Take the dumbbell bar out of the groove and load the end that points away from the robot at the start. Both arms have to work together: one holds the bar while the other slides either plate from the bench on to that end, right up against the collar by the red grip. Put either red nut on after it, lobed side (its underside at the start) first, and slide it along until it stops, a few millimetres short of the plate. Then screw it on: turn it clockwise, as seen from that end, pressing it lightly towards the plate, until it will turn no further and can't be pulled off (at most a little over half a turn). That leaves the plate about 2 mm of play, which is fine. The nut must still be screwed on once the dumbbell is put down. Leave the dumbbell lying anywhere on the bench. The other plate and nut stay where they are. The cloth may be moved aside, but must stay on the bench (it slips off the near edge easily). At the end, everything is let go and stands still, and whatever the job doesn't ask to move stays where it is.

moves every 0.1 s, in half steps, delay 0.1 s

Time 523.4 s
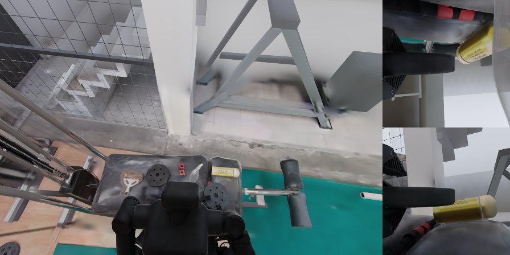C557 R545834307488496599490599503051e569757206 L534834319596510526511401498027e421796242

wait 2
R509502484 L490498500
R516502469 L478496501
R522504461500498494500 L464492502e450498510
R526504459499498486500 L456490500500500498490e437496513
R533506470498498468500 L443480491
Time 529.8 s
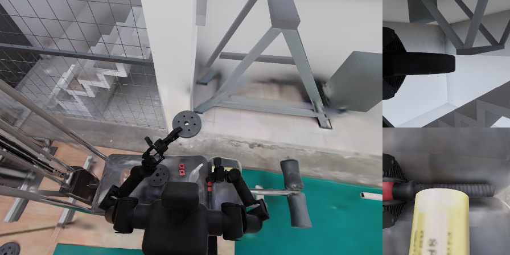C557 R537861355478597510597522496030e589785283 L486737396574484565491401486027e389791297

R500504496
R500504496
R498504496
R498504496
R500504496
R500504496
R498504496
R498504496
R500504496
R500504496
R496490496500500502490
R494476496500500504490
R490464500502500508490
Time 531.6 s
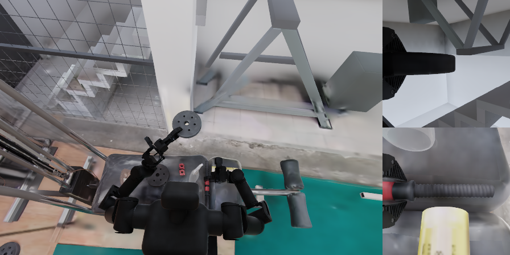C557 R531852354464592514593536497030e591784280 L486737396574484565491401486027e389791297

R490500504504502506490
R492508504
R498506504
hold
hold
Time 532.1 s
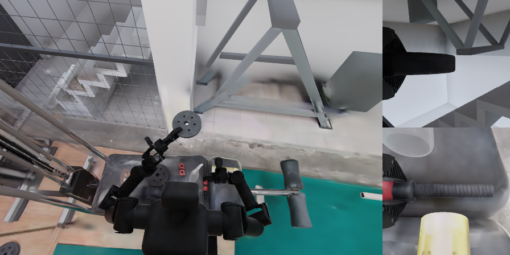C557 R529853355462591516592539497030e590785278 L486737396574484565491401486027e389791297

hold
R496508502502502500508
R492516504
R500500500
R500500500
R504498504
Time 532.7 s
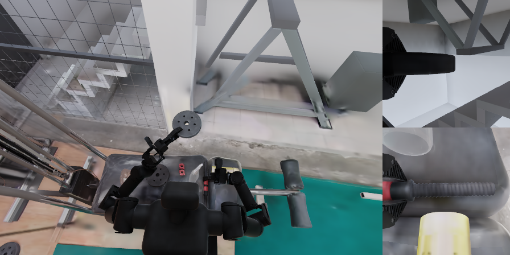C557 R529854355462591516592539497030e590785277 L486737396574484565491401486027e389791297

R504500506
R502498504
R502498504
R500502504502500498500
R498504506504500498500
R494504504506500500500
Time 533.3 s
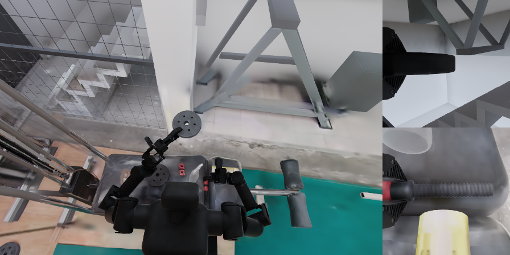C557 R530855356464591518593538497030e589785277 L486737396574484565491401486027e389791297

R490506500
R492502498
R494500498
R494500498
R494500498
R494500498
R494500498
R494500498
R494500498
R496500498
R496500498
R496500498
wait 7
R498500498500500500490
hold
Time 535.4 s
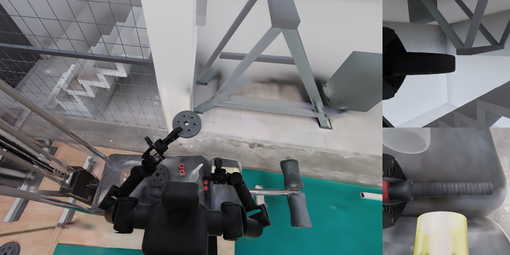C557 R529856356463591519593538497030e589786274 L486737396574484565491401486027e389791297

R500478498508504500490
R502456498516508499490
R516428503526512497490
R526408507534514494490
R532392506538512492490
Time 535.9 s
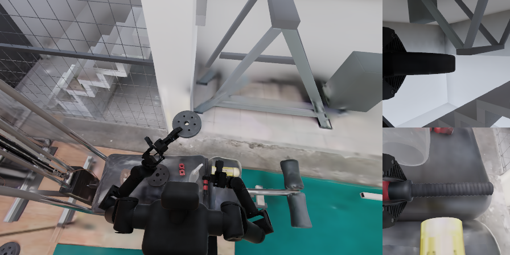C557 R529843357465586537592538497030e591784265 L486737396574484565491401486027e389791297

R539382510540508494490
R551378519540502494490
R561380525538500490490
R570380531538498490490e516468455
R568376533538496490490
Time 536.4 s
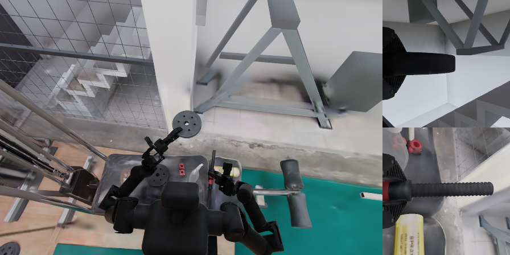C557 R540810362468568566593534511030e596776248 L486737396574484565491401486027e389791297

R568378537538496490490
R562380541540494492490
R547390554538490496490
R533396564538484498490
R514402585538478502490
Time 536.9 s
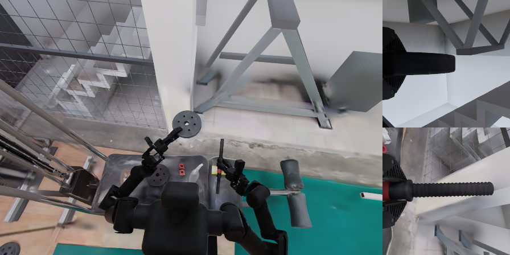C557 R548785372460547579591528530030e597773247 L486737396574484565491401486027e389791297

R501410598536476504490
R481428603536470506490
R471442606534466506490
R459476598530466507490
R451494593530466505490e489518605
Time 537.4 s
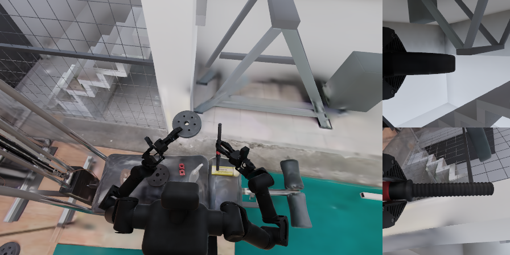C557 R542770396435518574576519562030e600775265 L486737396574484565491401486027e389791297

R436524577526464505490
R432534573524464505490
R421540558524466503490
R414532548526470503490
R401520531526470505490
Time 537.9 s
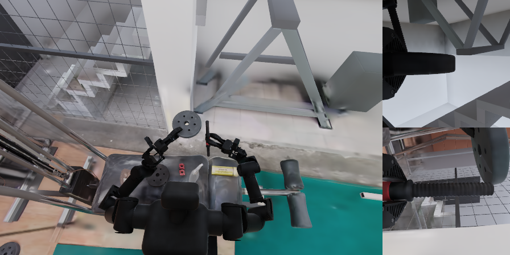C557 R522780410413502549549505587030e589782289 L486737396574484565491401486027e389791297

R397512519526472503490
R400502509524476503490
R406498505522478503490
R428496504518484503490
R446494507514488503490
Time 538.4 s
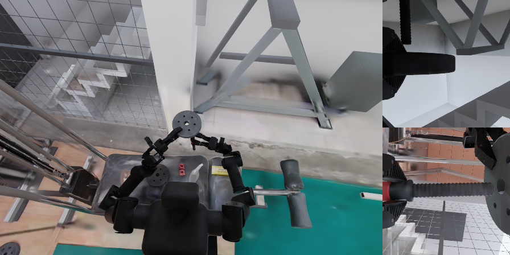C557 R495784410404491526527487595030e572786305 L486737396574484565491401486027e389791297

R478494507508496502490
R497490510
R508492510
R508492510
R508492510
R508492508
R508492506
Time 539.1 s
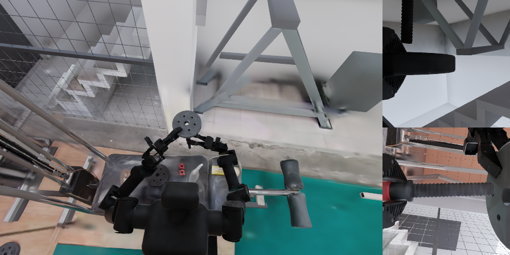C557 R493784410404490525526485595030e568786308 L486737396574484565491401486027e389791297

R504494504
R502498502
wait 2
L500510496502498502490
L500520492504498504490
L501526488
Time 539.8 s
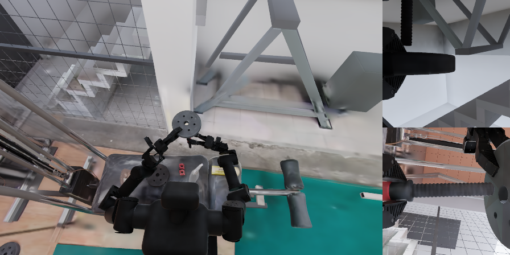C557 R493783411404490525526485595030e568786308 L485738396574484566493402484027e388791296

L503526488500500504490
L502524494
L504520496
L504524502
L504530504
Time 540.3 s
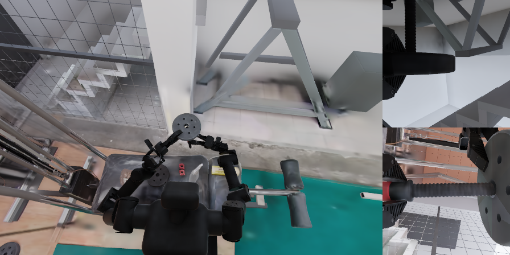C557 R493783411404490525526485595030e568786308 L485743395574485566495402483027e387792292

L504538504
L504544504
L504556508
L504562510
L506566510
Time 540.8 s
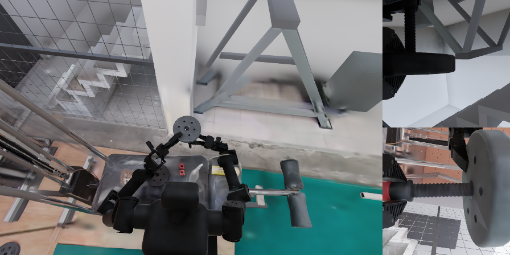C557 R494783411404490525526485595030e568786308 L486754397574485566495402483027e388792290

L506566508
L506566508
L506566508
L506556506
L506548506
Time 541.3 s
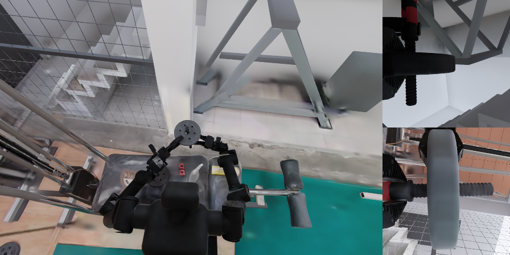C557 R494783411404490525526485595030e568786308 L487769400574485566495402483027e389794288

L504534504
L504526502
L504512498
L504506498
L504506498
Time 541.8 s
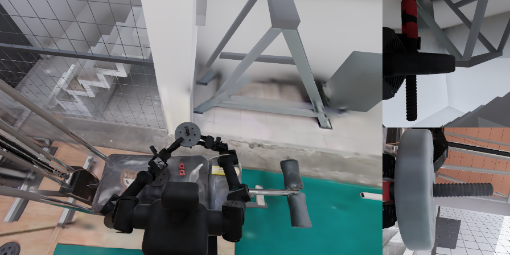C557 R494783411404490525526485595030e568786308 L487774400574485566495402483027e390794288

L504506498
L502504498
L502504498
L502504498
L502504498
L502504498
L502504498
hold
L502502500500502500524
L500502500500502500524
L483508485500500502521
R500492500 L463520472498498502509
R502490502 L450526462498500504500
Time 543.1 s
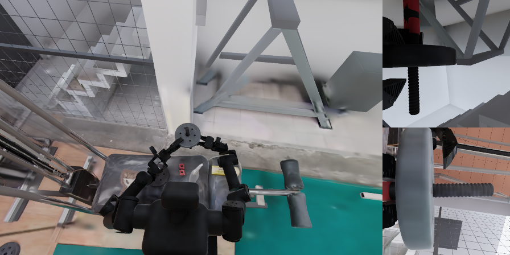C557 R493784410404491525526485595030e568786308 L485773397574483565493402482049e387792285

R502490502 L448532459498502508500
R500490502 L454546456503506520500
R500492502 L460558452507510530500
R500492502 L468570452514516547500
R500492502 L474580451519522561500
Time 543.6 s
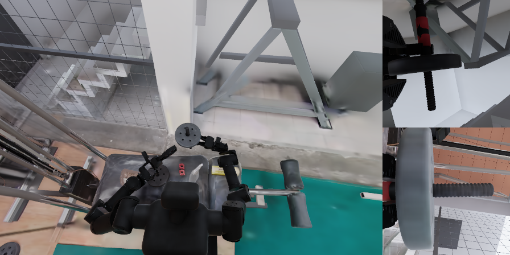C557 R494784411404491525526485595030e568786308 L474784383583497555516406471050e371779279

R500494502 L476582455523526567500
L480586455524526571500
L486588459524528571500
L490586464523532567500
L499590472523536567500
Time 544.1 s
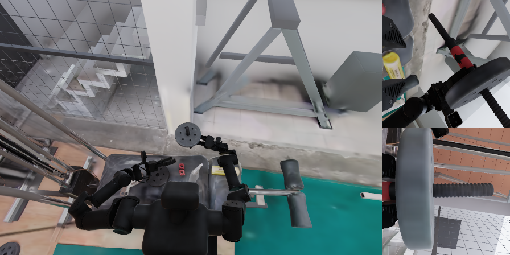C557 R494783411404490525526485595030e568786308 L472803372586535538551434445050e363767286

L503590478523538565500
L513586487523542561500
L520588493521544561500
L526584499521544561500
L528586499521546559500
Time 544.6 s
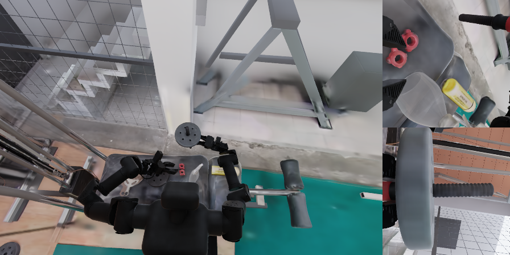C557 R494783411404490525526485595030e568786308 L476826367564574519548481414050e370770303

L526572497514538549500
L518562495510530542500
L504536502507516524500
L496518500502504508500
L488510505
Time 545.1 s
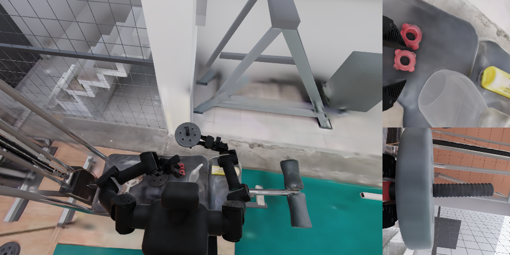C557 R494783411404490525526485595030e568786308 L481837366546588514529500404050e383773319

L488510505
L488510505
L488510505
L492508502
L494504500
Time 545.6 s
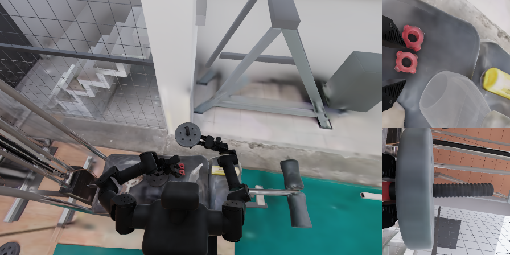C557 R494783411404490525526485595030e568786308 L480838367545588514530500405050e382773319

L496502500
hold
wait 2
L508512504
L514524505
L522530503
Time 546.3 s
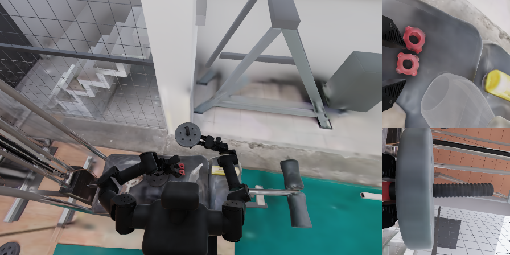C557 R494783411404490525526485595030e568786308 L481840368544588515530501405050e384774319

L522532505
L522528505
L518526501
L514520499
L512516497
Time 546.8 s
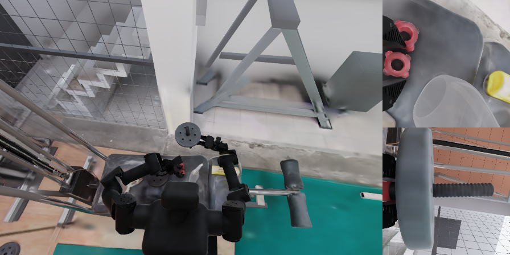C557 R494783411404490525526485595030e568786308 L485847369544588515530501405050e388776320

L510512498
L510512498
L506506500500500500460
L504502500500500500460
L504500500500500500460
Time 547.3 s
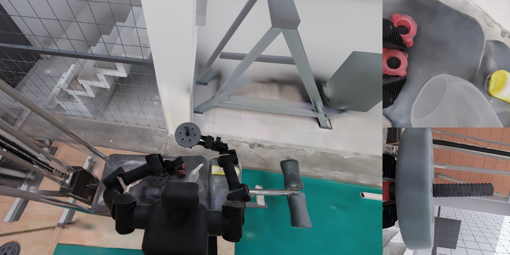C557 R494783411404490525526485595030e568786308 L486849369544588515530501405045e389777320

L504498500498500498460
L502498500500500498460
L502500500
L500500498
hold
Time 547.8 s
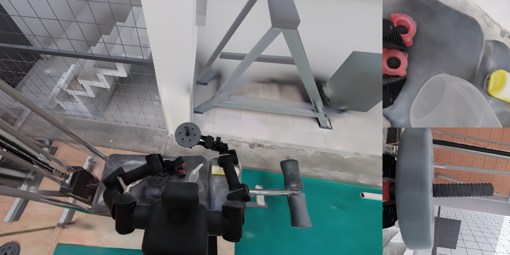C557 R494783411404490525526485595030e568786308 L487849369545588515530500405045e389777320

hold
L496482498
L490464497
L488452501
L488450503
L494470504
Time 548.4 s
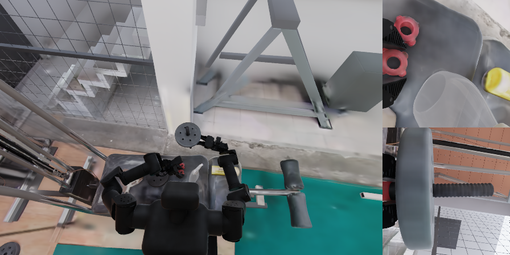C557 R494783411404490525526485595030e568786308 L484842367545588514530499405045e387776320

L500488506
hold
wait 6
R500500502510504494490 L492478502
R498498506519508489490 L484458501
R498498506527510489490 L474428509509494488490
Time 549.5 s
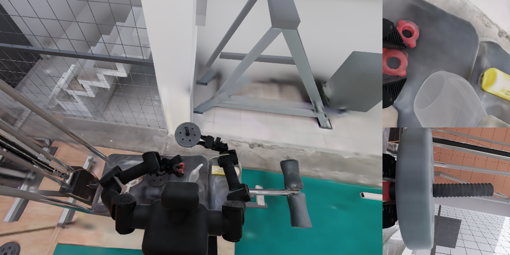C557 R494783412404492527528477593030e568786308 L483837367545588514530500405045e382773317

R496498506529510489490 L471410513517488475490
R496502508529512489490 L463400516526480463490
R498500510531514488490 L463392514532476454490
R498498510531514486490 L458396508532476452490
R501496512529514487490 L458398508532478452490
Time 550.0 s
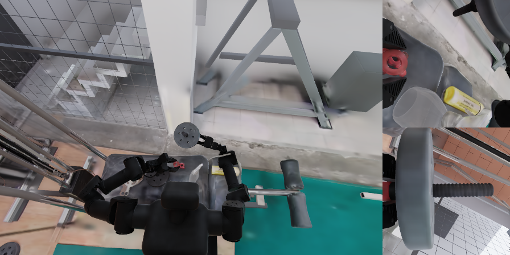C557 R493782413407494535533448579030e567786308 L475808373567560544548510413045e365764299

R503494514529514487490 L458402506530478452490
R503494516529516487490 L458402506530476452490
R501494514529516487490 L458406506528476453490
R503492512529514485490 L458408506528478455490
R502492510529514483490e520494497 L463414512528478457490
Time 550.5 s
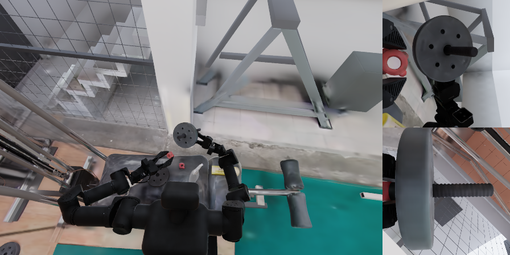C557 R492782416411497545532425558030e567786309 L465779377571510570570508429045e355751284

R505490512529516485490 L469416516526480459490e527594441
R500490508529514483490 L487438525517484471490
R498492506527512483490 L504456532511490481490
R504490510525512485490 L520470535507496490490
R507490512521512487490 L528488533
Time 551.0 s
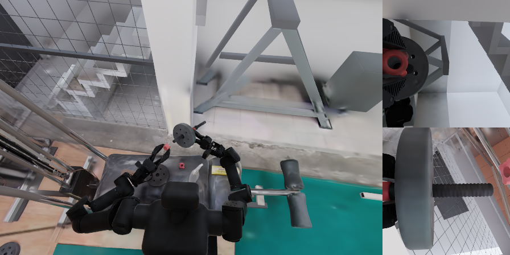C557 R492781418416500554522409534030e570785307 L463764383561484577578500438045e361766278

R504492508512508493490 L519494519
R504492504 L508498506
R506494504
R506496506 L502504498
R506496506 L502502498
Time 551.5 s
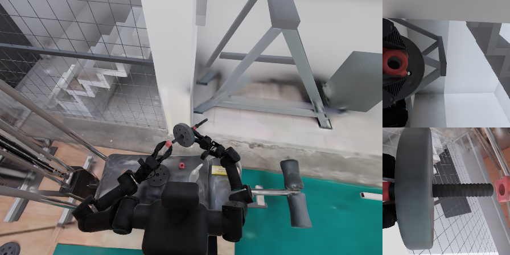C557 R492781419417500556519406529030e571786307 L466763386561483577579500438045e364772279

R506496506
R504498504
hold
hold
hold
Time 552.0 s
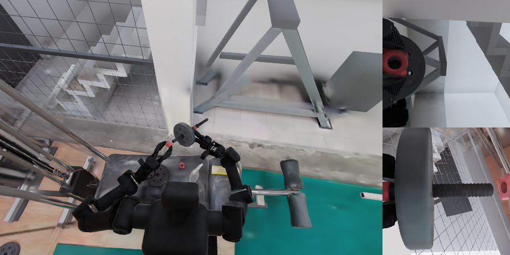C557 R493780419418499557521406529030e571786306 L466763386561483577578500438045e365773280

L506502506
L515504513
L515502517500496496490
L513500517498494492490
L511502513489492487490
L509502514483492483490
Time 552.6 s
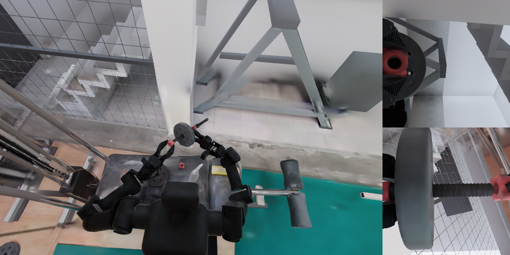C557 R493780419418499557520406529030e571786306 L469764389558483580580494441045e369778280

L508502510481492479490
L508500510483490477490
L508502508483490479490
L508502508483492481490
L504498504491496488490
